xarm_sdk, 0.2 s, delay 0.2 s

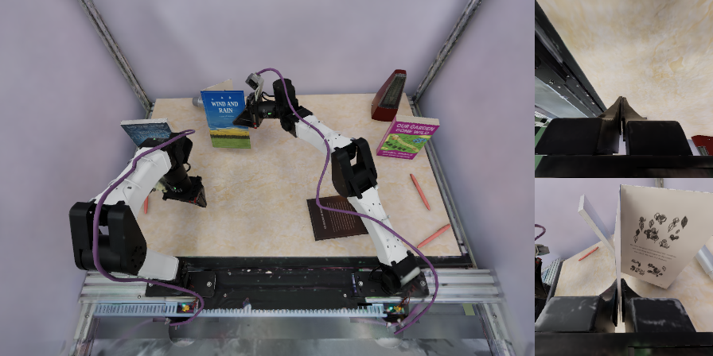R 509 152 162, 16 98 -14, 89 -20 -41, 2. L 219 251 115, -11 1 -99, 98 -14 -11, 0. Camera -108 20 863, 48 3 -87, 0 -100 -4
right.set_servo_cartesian([509.3, 152.0, 162.3, -109.2, -64.2, 8.4])
right.set_gripper_position(22)
left.set_servo_cartesian([219.3, 251.1, 115.0, -173.6, 0.5, 81.9])
left.set_gripper_position(0)

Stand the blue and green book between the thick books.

right.set_servo_cartesian([509.6, 150.8, 161.0, -108.1, -64.7, 8.4])
right.set_gripper_position(0)
